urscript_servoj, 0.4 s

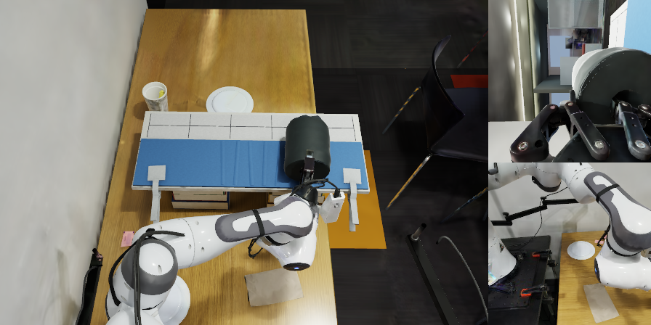R joints 48 80 -64 -116 -161 120 147, 728 -215 270, 98 -19 0, 0 0 -100, 47. Camera -24 -15 1369, 56 -1 -83, -1 -100 0
servoj([0.8297, 1.4020, -1.1108, -2.0214, -2.8041, 2.0873, 2.5582])
rq_move(118)

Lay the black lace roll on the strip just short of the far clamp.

servoj([0.8294, 1.4123, -1.1049, -2.0216, -2.7985, 2.0843, 2.5589])
rq_move(26)
